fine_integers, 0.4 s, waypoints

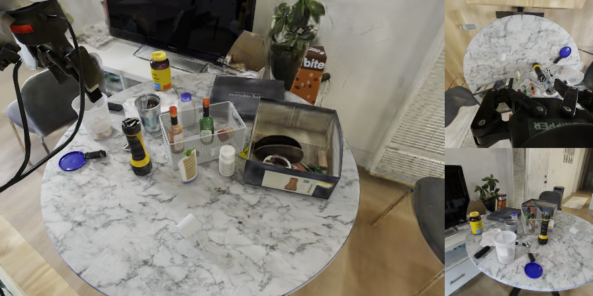R 345 -4 441, 18 2 -98, -2 100 1, 88. Camera 133 -467 742, 58 41 -70, 60 -80 2
34455,-367,44137,-297,29605,228,8780

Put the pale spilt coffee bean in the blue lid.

34830,4556,41118,-1594,29811,205,7790
